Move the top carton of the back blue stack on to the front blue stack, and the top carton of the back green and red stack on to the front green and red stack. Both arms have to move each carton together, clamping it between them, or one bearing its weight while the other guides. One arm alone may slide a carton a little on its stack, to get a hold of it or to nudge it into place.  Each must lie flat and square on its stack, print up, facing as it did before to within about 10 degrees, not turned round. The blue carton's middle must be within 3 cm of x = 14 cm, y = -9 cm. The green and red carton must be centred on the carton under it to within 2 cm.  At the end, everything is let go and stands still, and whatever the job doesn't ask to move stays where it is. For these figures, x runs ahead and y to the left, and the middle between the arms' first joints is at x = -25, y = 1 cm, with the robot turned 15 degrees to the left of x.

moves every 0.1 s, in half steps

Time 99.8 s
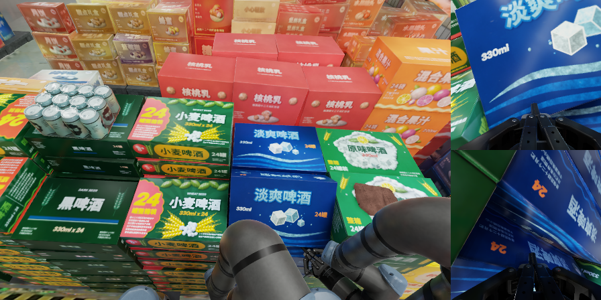C547 R587737332456537582427538444000 L535727334503538592593532483000

R492458526516492497500
R491454529517490495500
R491454529516490497500
R491456529516490497500
R491454529516490497500
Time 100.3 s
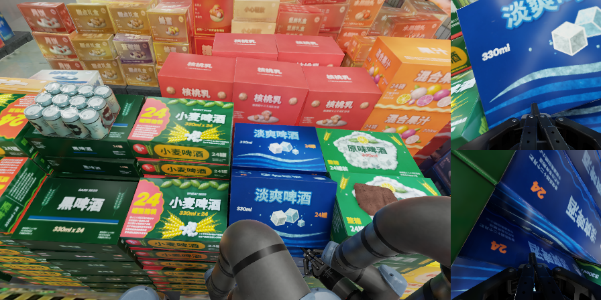C547 R587738332456537582427538444000 L535727334503538592593532483000

R491454529516490497500
R491456529517490495500
R491456529517490495500
R493458528517490495500
R493456531517490495500
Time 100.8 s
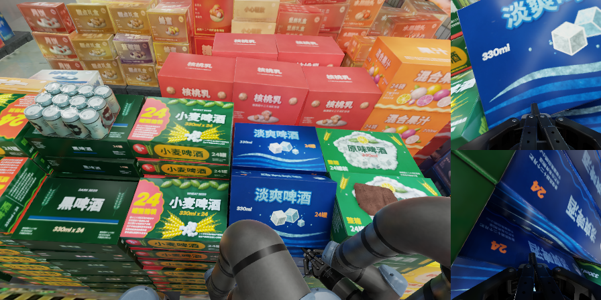C547 R587737332456537582427538444000 L535727334503538592593532483000

R491456529516490497500
R491456529517490495500
R491456529516490497500
R491458529517490495500
R491458529516490497500
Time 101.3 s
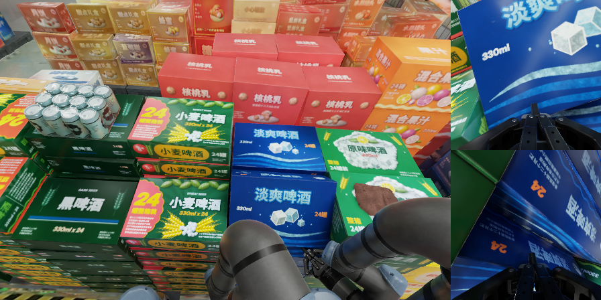C547 R587737332456537582427538444000 L535727334503538592593532483000

R491458529517490495500
R491458529516490497500
R493460528517490495500
R493458531516492497500
R493458531516492497500
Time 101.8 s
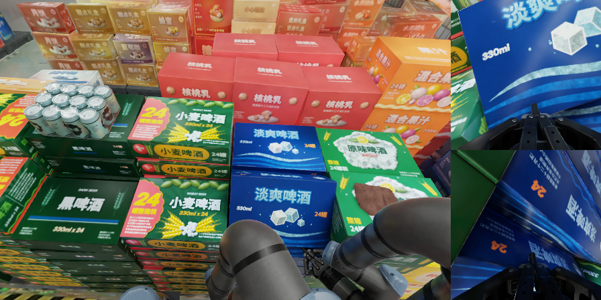C547 R587737331456537582427538443000 L535727334503538592593532483000

R493458531516492497500
R493460531516492497500
R493458531517490495500
R493460531516492497500
R493460531517490495500
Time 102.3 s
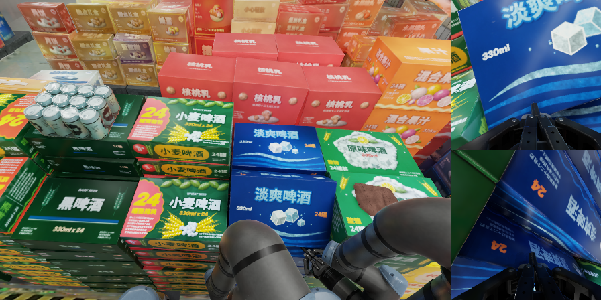C547 R587737331456537582427538444000 L535727334503538592593532483000

R493460531516492497500
R491460529514492495500
R491460529516490497500
R491460529516490497500
R491460529516490497500
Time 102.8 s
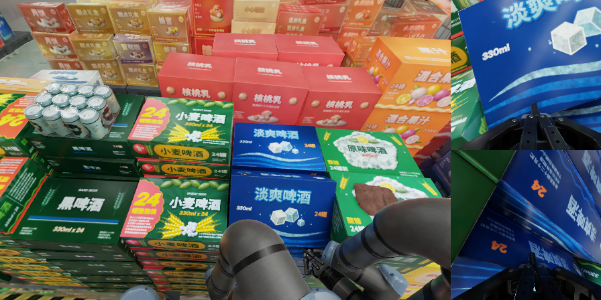C547 R587737332456537582427538444000 L535727334503538592593532483000

R491460529516492497500
R493460528516492497500
R491460529516492497500
R493462528516490497500
R494460529516492497500
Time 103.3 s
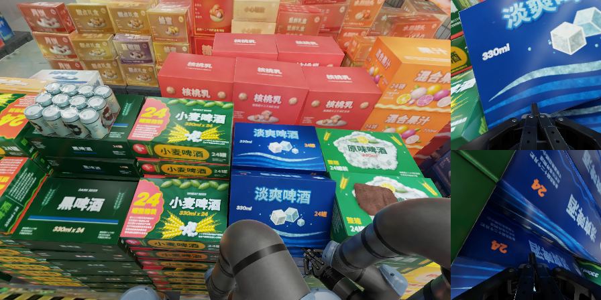C547 R587737332456537582427538443000 L535727334503538592593532483000

R494462529516492497500
R494462529516492497500
R494462529516492497500
R494462529516492497500
R494462529514492495500
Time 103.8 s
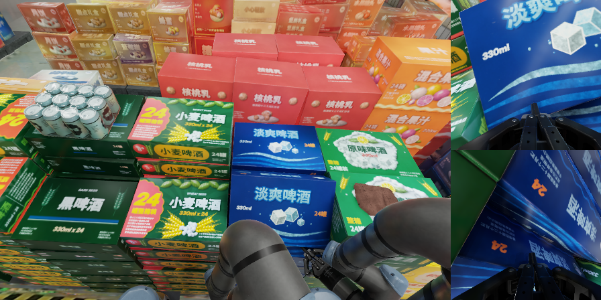C547 R587737332456537582427538443000 L535727334503538592593532483000

R494462529514492495500
R494462529516492494500
R494462529514492495500
R493464528516492497500
R493464528516492497500
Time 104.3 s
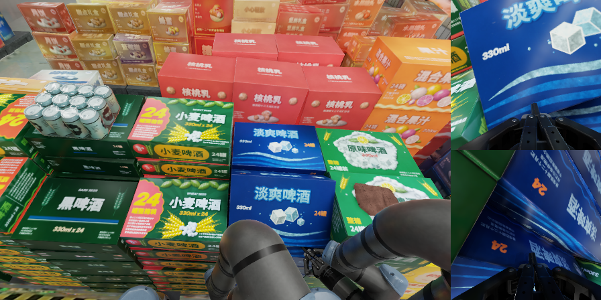C547 R587736332456537582427538443000 L535727334503538592593532483000

R493464528516492497500
R494464529514492495500
R493464528514492495500
R493464528516492497500
R493464528516492497500
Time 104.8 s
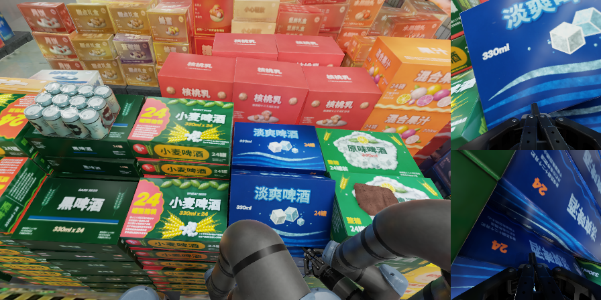C547 R587736332456537582427538444000 L535727334503538592593532483000

R493464528516492497500
R493464528516492497500
R493466528516492497500
R494464529514492495500
R494464529514492495500
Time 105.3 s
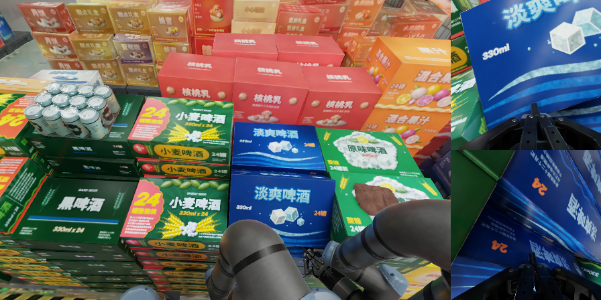C547 R587736332456537582427538444000 L535727334503538592593532483000

R494466529514492495500
R493466528514492495500
R493466528514492495500
R494466529514492495500
R493466528514492495500
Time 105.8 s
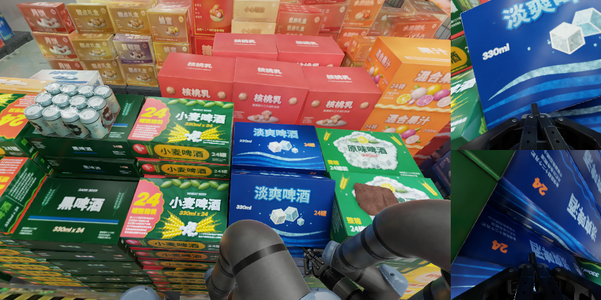C547 R587736332456537582427538444000 L535727334503538592593532483000

R493466528514492495500
R493466528516492497500
R493466528516492497500
R493466528514492498500
R493466528514492495500
R494466529513492496500
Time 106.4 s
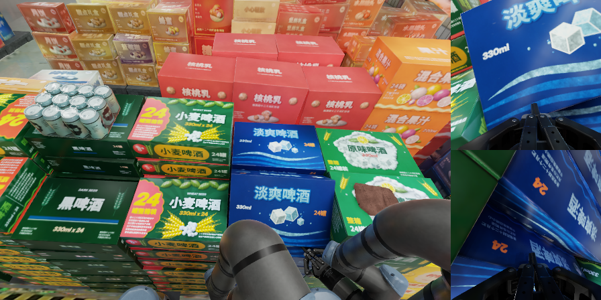C547 R587736332456537582427539444000 L535727334503538592593532483000

R493466528513492496500
R493466528516492497500
R493466528514492498500
R493466528514492498500
R494466529513492496500
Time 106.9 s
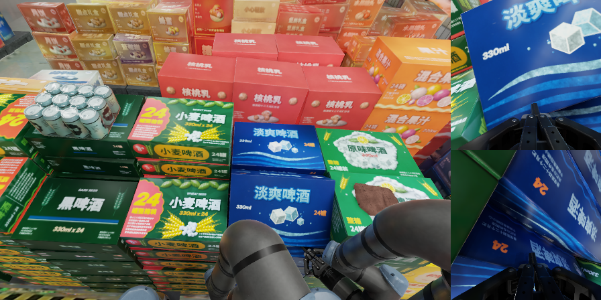C547 R587736332456537582427539444000 L535727334503538592593532483000

R493466528513492496500
R493466528514492495500
R493466528514492495500
R493466528513492496500
R493466528514492495500
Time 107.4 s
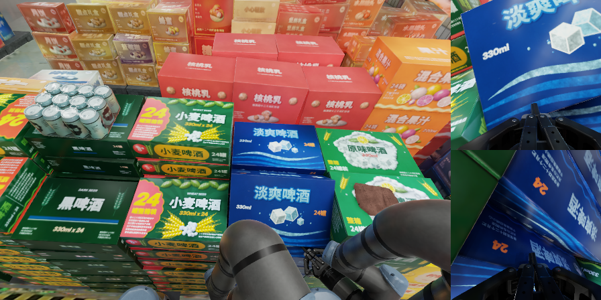C547 R587736332456537582427539444000 L535727334503538592593532483000

R493466528513492496500
R493468528514492495500
R493468528513492496500
R493468528516492497500
R493468528514492498500
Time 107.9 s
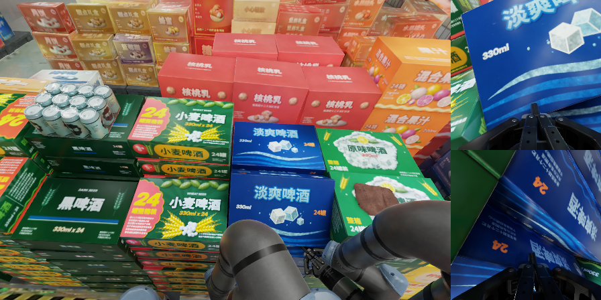C547 R587736332456537582427539444000 L535727334503538592593532483000

R493468528516492497500
R493468528513492496500
R493468528513492496500
R493468528514492495500
R493468528513492496500
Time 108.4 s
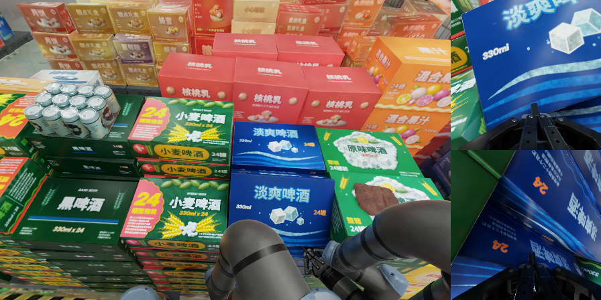C547 R587736332456537582427539444000 L535727334503538592593532483000

R493468528513492496500
R493468528513492496500
R494470527513492496500
R496468528513492496500
R494470529513492496500
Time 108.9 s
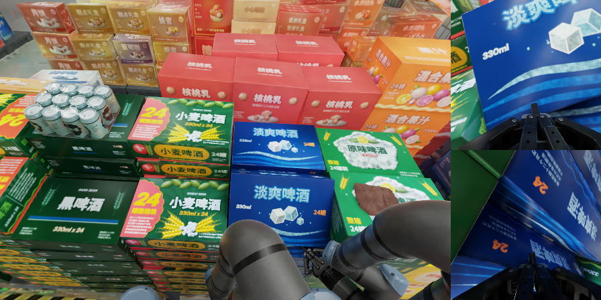C547 R587736332456537582427539443000 L535727334503538592593532483000

R494470529514492495500
R493470528513492496500
R494474529513492496500
R496478531513492496500
R500500500500500500500
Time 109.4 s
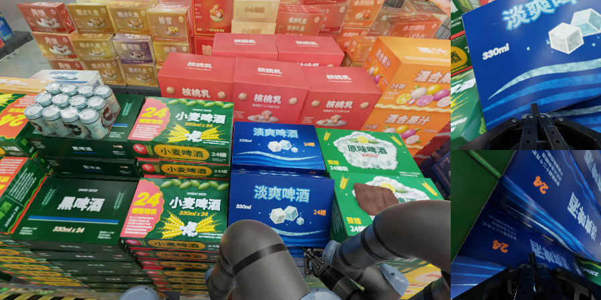C547 R587736332456537582427539443000 L535727334503538592593532483000

hold
R505500490
R503500489
R502500490
R500500492
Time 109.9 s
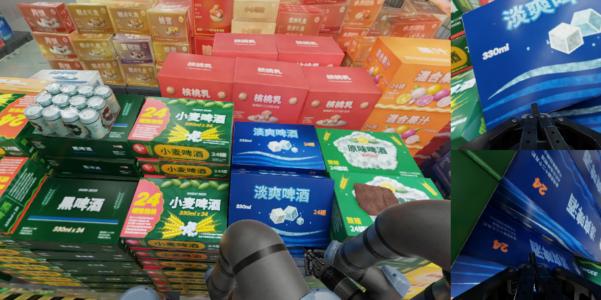C547 R587736331456537582427539443000 L535727334503538592593532483000

R499500496
hold
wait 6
L496500487
R501500499 L494498476
L493498474
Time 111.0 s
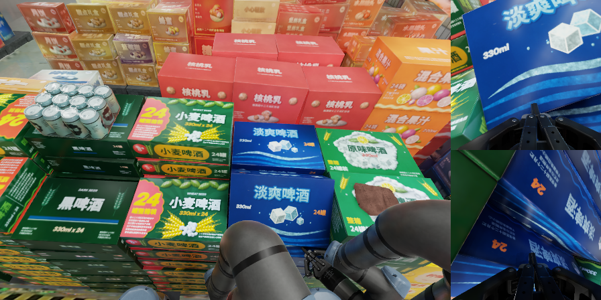C547 R587736330456537582427539443000 L535726333503538592593532483000

R501502499504500499500 L493502474
R501504499507500499500 L493506477
R503506500511502498500 L492518483
R504506502514502498500 L491530487
R504506502516502497500 L492538491
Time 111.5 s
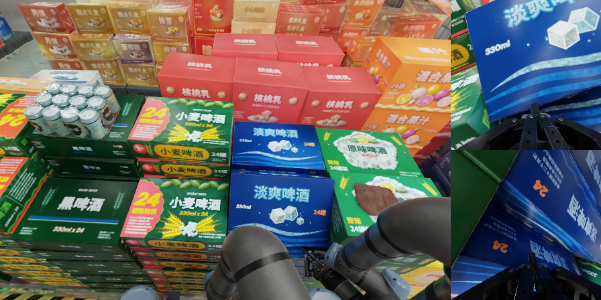C547 R588736330457534584427542446000 L534728330504538592593532483000

R506506503516502497500 L492542494
R504504502511502498500 L494534497
R503506503511502498500 L496532501
R503506503509502498500 L496530504
R501506504509500498500 L495530507
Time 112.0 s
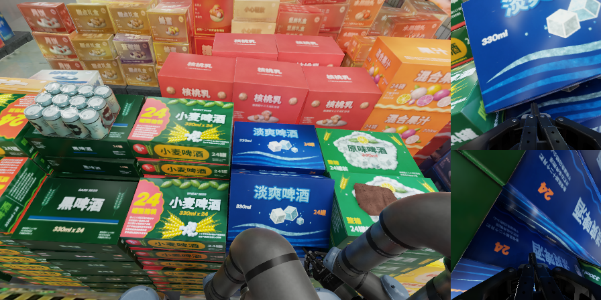C547 R588737331458528586428547449000 L533733329503538592593532483000

R501506504509500498500 L497530508
R500504503507500499500 L498524507
R500504503507500499500 L500520508
R500504503 L499516511
L501514513
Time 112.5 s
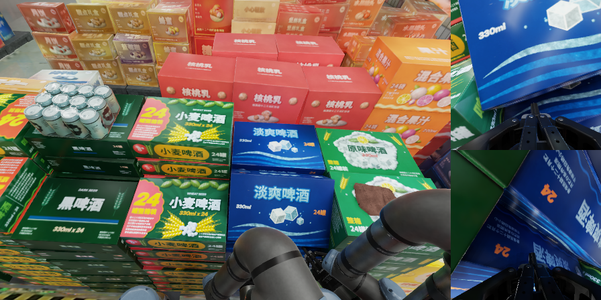C547 R589738332458525587428550451000 L532736331503538592593532484000

L502514514
R499502501503502500500 L502512514
R499502501 L502512514
R499502501 L501510513
R500502503 L501510510
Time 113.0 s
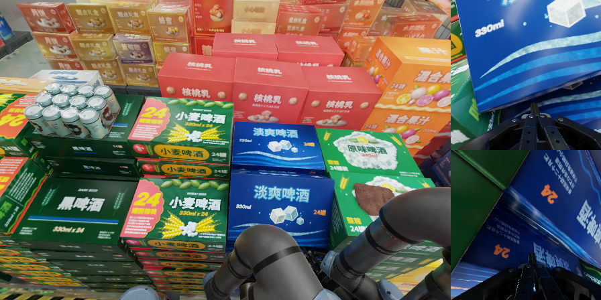C547 R589738332459524588428550453000 L533737333503538592593532484000

L501508510
R500502503501500499500 L500508508
L501508507
L501506507
R500502503 L501506507
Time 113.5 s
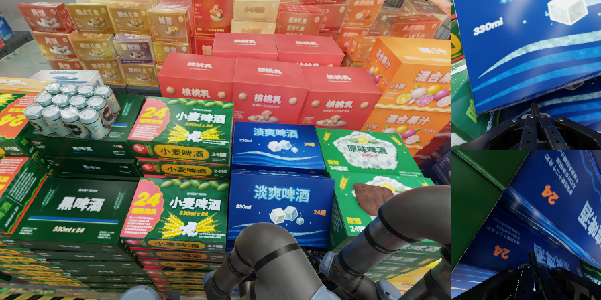C547 R589738332459524588428551453000 L533738334503538592593532484000

R500500503503500500500 L501506507
L501506507
R500500503 L501504507
R501500504 L501504507
R501498504 L500502506
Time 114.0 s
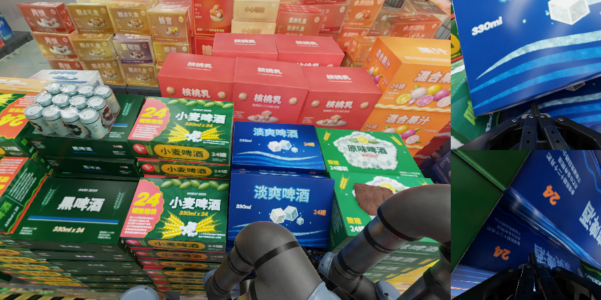C547 R589738333459523588428551454000 L533738335503538592593532484000

R501498504 L501500504
R500496503 L500498503
R500494503 L501496501
R501494501 L501496501
R501494501
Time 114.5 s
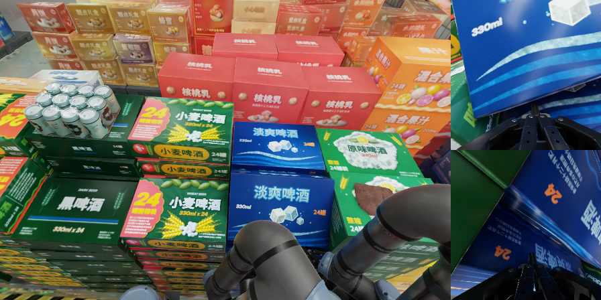C547 R589738333459522588428551454000 L533738336503538592593532484000

hold
hold
hold
hold
hold
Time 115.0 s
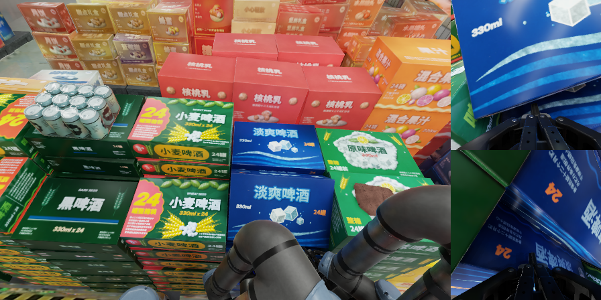C547 R589738333459523588428551453000 L533738336503538592593532483000

hold
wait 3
R500498500 L500498500
L499498501
R499498501 L499496501
hold
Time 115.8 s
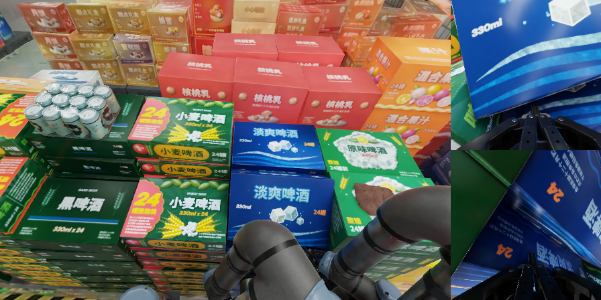C547 R589737333459523588428552454000 L533738336503538592593532483000

hold
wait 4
R500498500 L501500501
L501498501
R501496501
R501496501 L501496501
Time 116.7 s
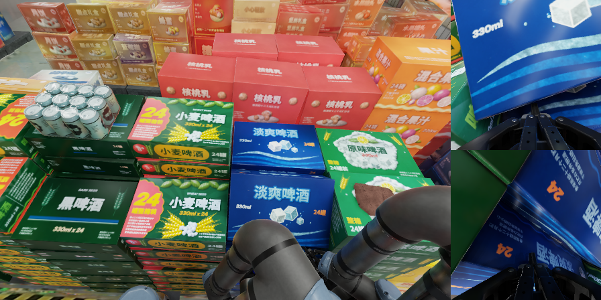C547 R589737333459523588428551454000 L533737336503538592593532483000

hold
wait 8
R501500501 L500498500
hold
L501498501
L501498501
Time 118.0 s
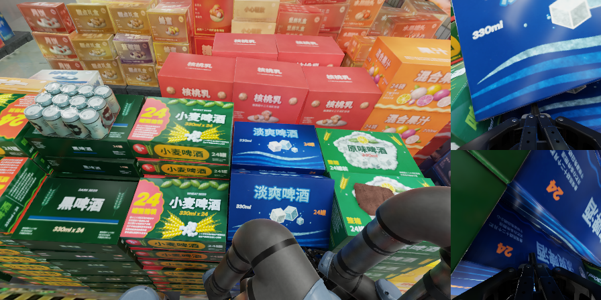C547 R589737333459523588428551453000 L533737336503538592593532483000

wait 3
R501498501 L500496500
R500498500 L500496500
R501496499 L500494497
R500494497 L499492496
R500494494 L500492494
R500494494 L499490493
R500494492 L499490493
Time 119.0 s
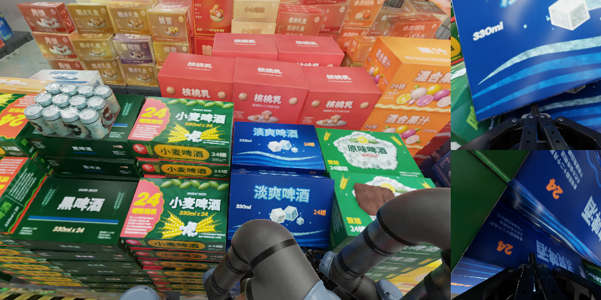C547 R588736333459523588428551453000 L533736336504539592593532483000

R500494492 L499492493
R500494492 L499492493
R500494492 L498492491
R500494494 L499494493
R500496497 L499496496
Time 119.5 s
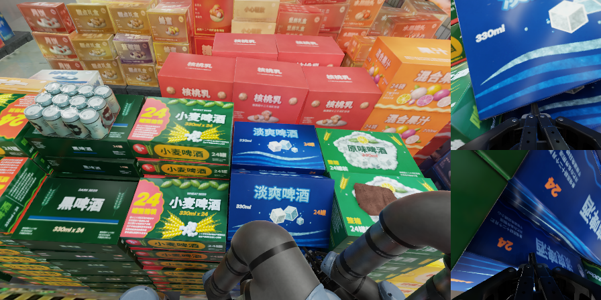C547 R588735331459523588428551453000 L533735334504538592593532483000

L500498497
hold
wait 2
R501504501 L499502501
R501506504 L498506504
R501508507 L500508506
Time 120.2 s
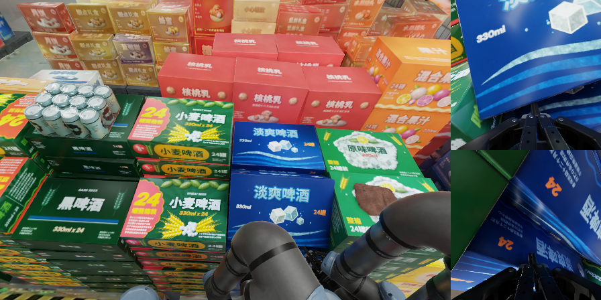C547 R588735332459523588428551454000 L533735334503538592593532483000

R501510507 L500512508
R501508507 L501510507
R500508506 L501510507
R500508506 L501510507
R500506506 L501508504
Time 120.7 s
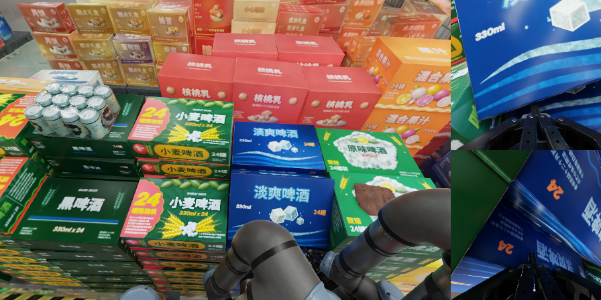C547 R589736333459522588428552454000 L533736335503538592593532484000

R498504504 L501506504
R500502503 L501502504
R499500501
L501500501
R499498501 L501498501
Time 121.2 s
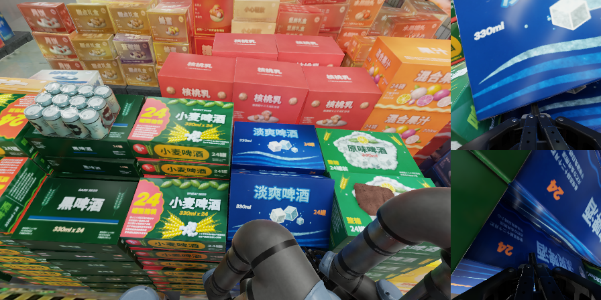C547 R589737333459523588428551454000 L533736336503538592593532484000

R500496500 L501496501
R500496500 L501494501
R500494500 L501494501
R499494499 L501492499
R500492497 L501492499
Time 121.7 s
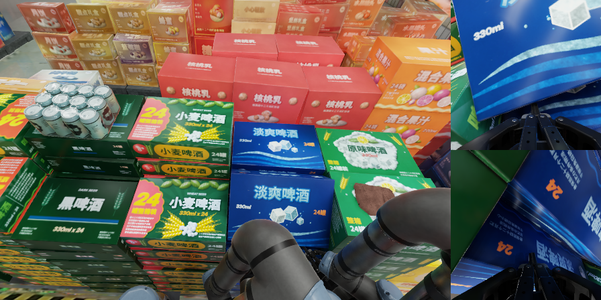C547 R589736333459523588428551453000 L533736336503539592593533483000

R500500500 L500500500
L500500500500500500500
L501508507
L501508507
L501508507
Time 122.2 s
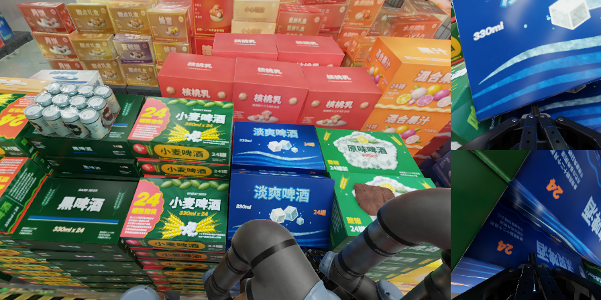C547 R589736333459523588428551454000 L533736336503538592593533483000

L500506506
L500504503
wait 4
R500498500 L500498500
R500496500 L501496501501500499500
R500494500 L500494500
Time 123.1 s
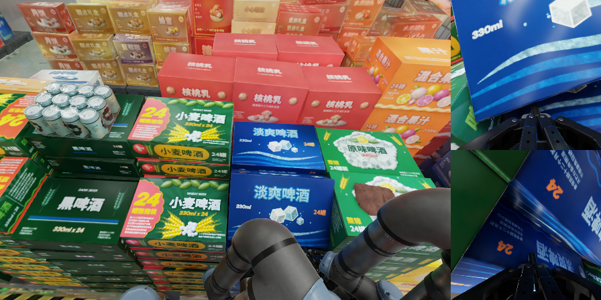C547 R589736333459523588428551454000 L533737336503539592593533483000

R500492497 L501492499
R499492496 L502492496
R500490494 L500490494
R499490493 L499490493
R500492494 L500492494
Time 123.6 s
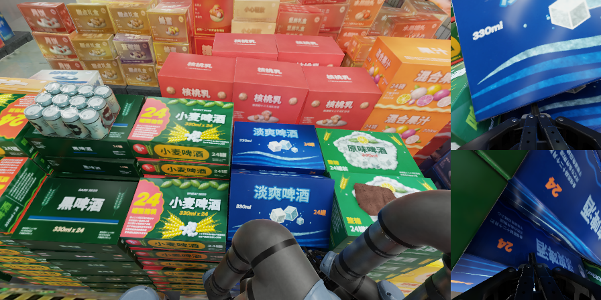C547 R588735332459523588428551453000 L533737336503538592593532483000

R499492496 L499492493
R500492494 L499492493
R499492496 L499490493
R497490494 L499490493
R497490494 L499490493
